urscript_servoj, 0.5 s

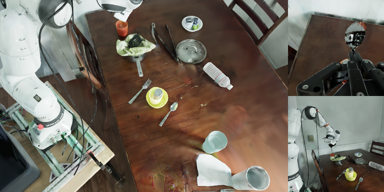R joints 5 21 8 -114 63 140 69, 633 246 214, 18 67 -72, 97 -26 1, 6. Camera 46 -565 1088, 31 31 -90, 72 -70 0
servoj([0.0928, 0.3726, 0.1356, -1.9843, 1.1058, 2.4375, 1.2059])
rq_move(237)

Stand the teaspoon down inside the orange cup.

servoj([0.0938, 0.4554, 0.1428, -1.9386, 1.1731, 2.4828, 1.1689])
rq_move(255)
